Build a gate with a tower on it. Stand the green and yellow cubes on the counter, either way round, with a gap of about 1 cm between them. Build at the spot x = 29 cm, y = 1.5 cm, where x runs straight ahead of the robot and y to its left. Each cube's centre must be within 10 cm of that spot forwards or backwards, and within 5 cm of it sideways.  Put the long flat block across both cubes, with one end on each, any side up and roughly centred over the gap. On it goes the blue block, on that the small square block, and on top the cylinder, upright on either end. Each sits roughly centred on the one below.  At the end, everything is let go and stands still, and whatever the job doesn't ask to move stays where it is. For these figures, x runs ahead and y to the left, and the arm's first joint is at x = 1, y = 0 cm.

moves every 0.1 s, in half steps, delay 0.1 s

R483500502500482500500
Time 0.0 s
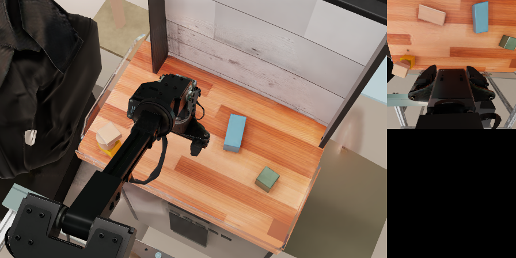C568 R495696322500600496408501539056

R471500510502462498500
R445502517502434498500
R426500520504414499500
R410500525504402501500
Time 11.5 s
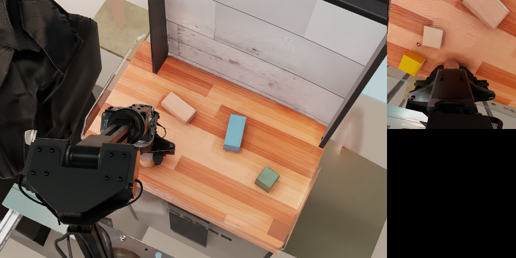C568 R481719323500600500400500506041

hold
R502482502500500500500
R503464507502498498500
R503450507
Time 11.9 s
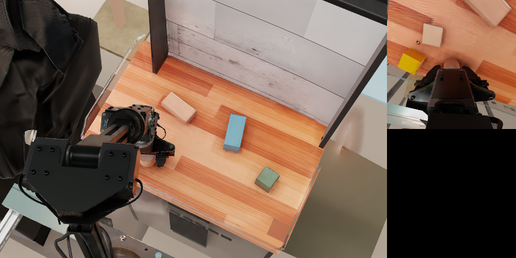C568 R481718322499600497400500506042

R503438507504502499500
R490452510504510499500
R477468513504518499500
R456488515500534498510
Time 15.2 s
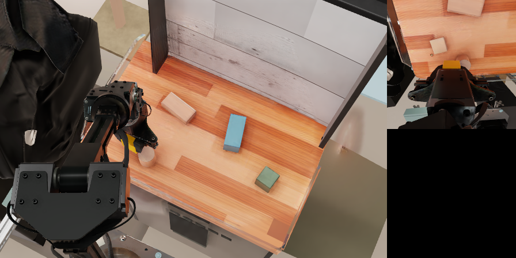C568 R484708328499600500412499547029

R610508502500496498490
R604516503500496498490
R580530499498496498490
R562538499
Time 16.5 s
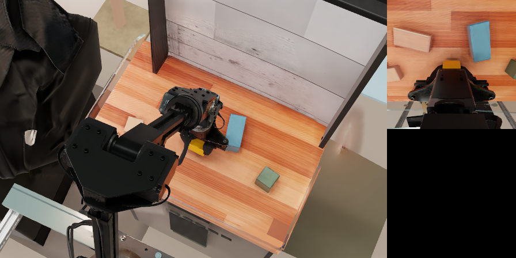C568 R504717329501600500410500543029

R501514496
R501512496
R501510496
R500504498
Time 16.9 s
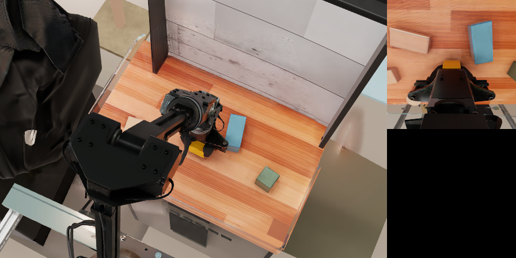C568 R504719329501600500410501543029

hold
R500500498500502500515
R500500498500502500515
R500500498500500500512
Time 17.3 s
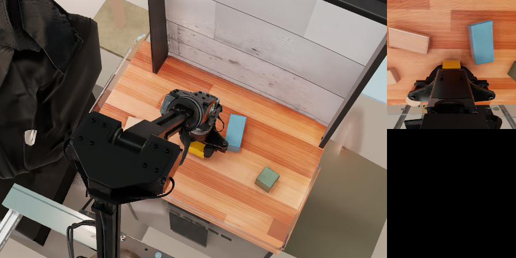C568 R504719328501600500410501543042

hold
R503480503
R507460506502498498500
R505446505
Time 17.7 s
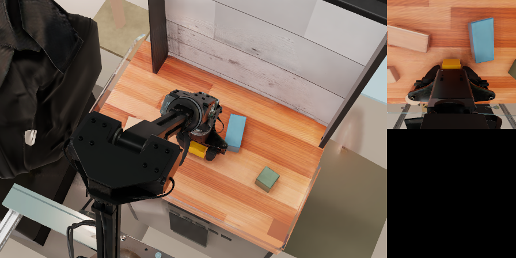C568 R503717327499600498410500543043

R505436507503498497500
R516452500503502497500
R528470492503506497500
R555488473500512500507
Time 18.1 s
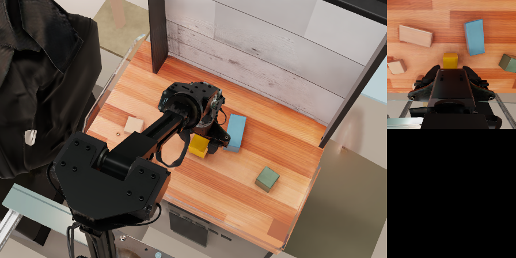C568 R505710327500600499411500545043

R576498462498514500507
R590500452498518500506
R595500449500518500500
R588502454500516500500
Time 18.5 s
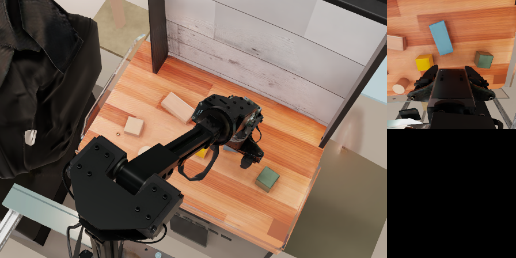C568 R522708319501600501415500553051

R577506458498516502500
R543514475500512502500
R520520486502508502500
R505514495
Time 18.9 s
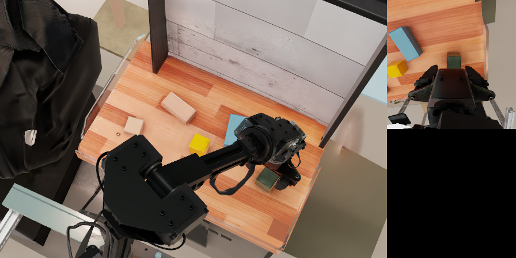C568 R532711313500600500420500559051

R502506498
hold
hold
R498510500
R497520497
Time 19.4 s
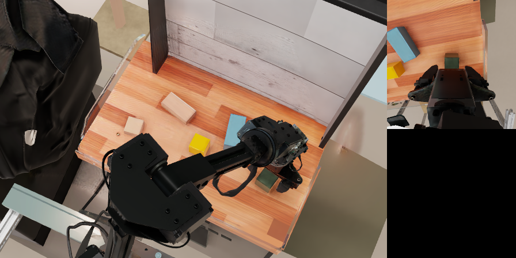C568 R532712313501600501420500559051

R498526498
R497530497498500502500
R498528498
R498526498
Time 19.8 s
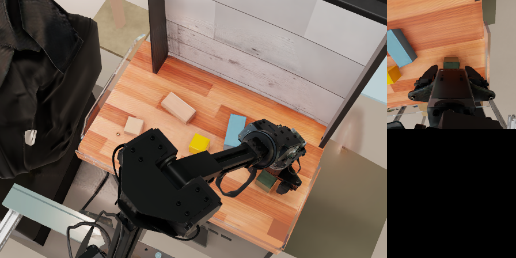C568 R533716313501600500420500559051

R498520498500500502490
R497514497498500502490
R498506498498500502469
R498502500500500500475
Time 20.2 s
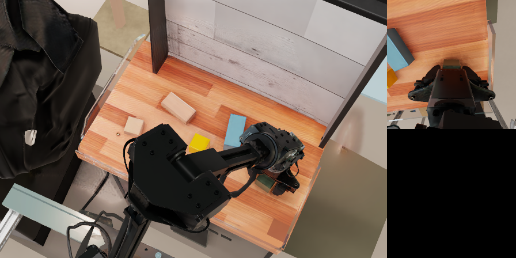C568 R532719313500600500419500559030

R498500500500500500486
R498502498500500500488
R479482503500498500488
R459462511500494500488
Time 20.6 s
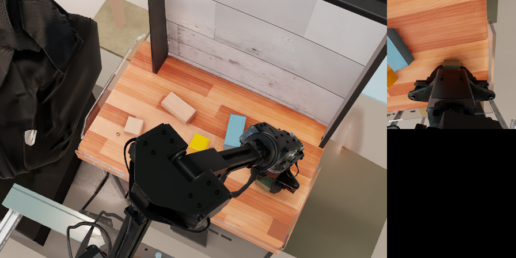C568 R530719313499600499419500559029

R428444513498486502490
R411426521498480498490
R397440522501478496490
R394458524503476497490
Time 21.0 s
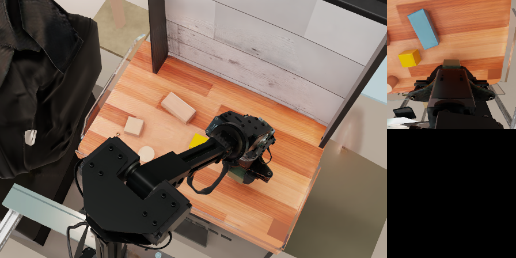C568 R515708316499600499415499552029

R406492518500478498490
R423518516498480498490
R453540508498490500490
R477548503
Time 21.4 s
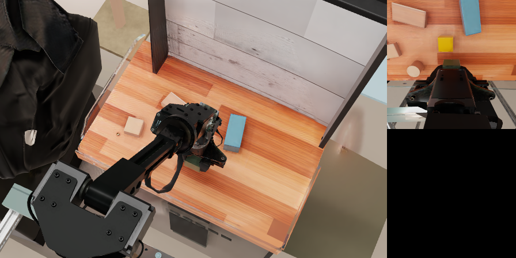C568 R500709320500600501409500541029

R488544497
R493534496498500502490
R496518499
R496508499
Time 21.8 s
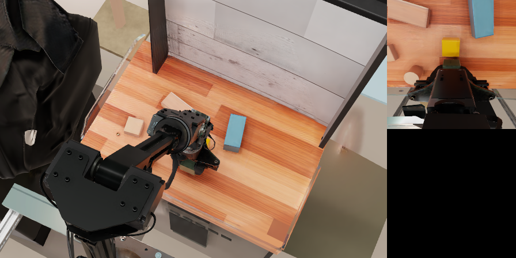C568 R500716319500600499409500541029

hold
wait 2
R498504502
R500510500
R500512500
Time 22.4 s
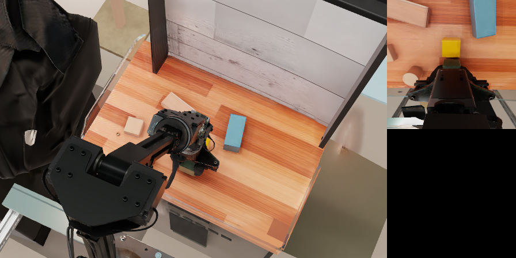C568 R500718319500600500409500541029

R498514500
R498510498
R498508498
R498504500
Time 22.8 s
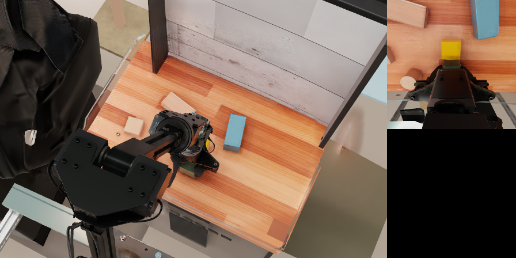C568 R500719319500600500409500542029

hold
R498502498500500500515
R498500498500500500515
R498500498498500500512
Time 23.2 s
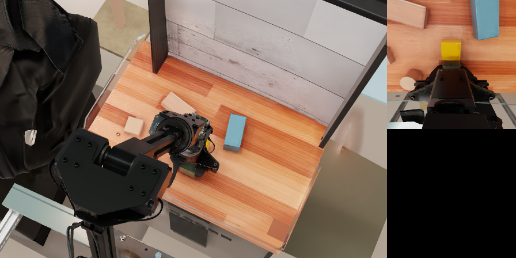C568 R500719319500600500409500542041

hold
R501484504500498498500
R503468505502496498500
R505450507
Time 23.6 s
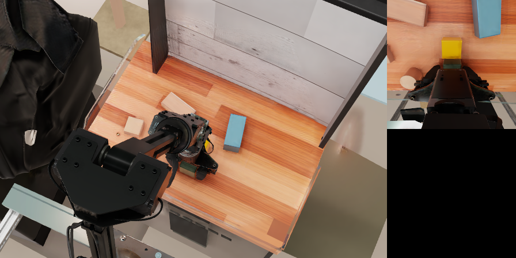C568 R499717318499600497409500542043

R505438507502496498500
R501450523502476498500
R498466536500454498500
R495482552500434498506
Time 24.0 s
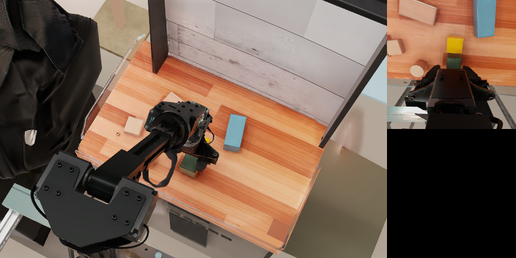C568 R498709322499600498404499527043

R492492564500420498506
R489498569500412498505
R488502571498408500500
R487504569500414500500
